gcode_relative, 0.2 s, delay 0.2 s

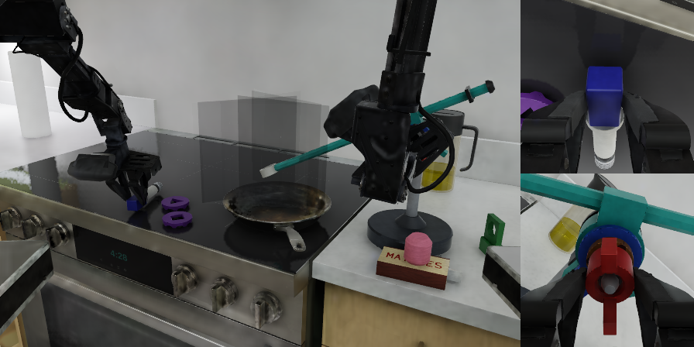R 420 -239 198, 90 -44 0, -32 -66 68, 33. L 604 266 28, 25 -6 -97, 22 98 -1, 24. Camera -290 7 397, 94 0 -33, 0 -100 0

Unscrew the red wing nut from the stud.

T1 G91 G1 X-0.6 Y0.1 Z0.4 A-21.3 B10.1 C-2.2 S19.9
T2 G91 G1 X0.0 Y0.0 Z0.0 A0.0 B0.0 C0.0 S11.1
